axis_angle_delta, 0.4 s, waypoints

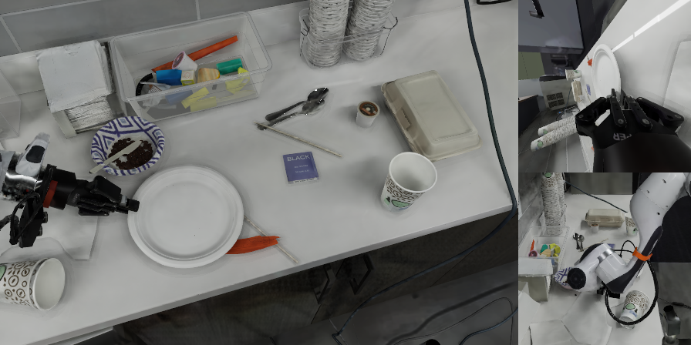R 536 -158 40, -17 -85 -50, 9 49 -87, 16. Camera 118 -326 804, 51 -10 -85, -17 -99 2

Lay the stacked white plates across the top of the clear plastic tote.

position: 0.3 -0.1 1.4; rotation: -0.97 0.14 -0.19 4.9; gripper: 0.0
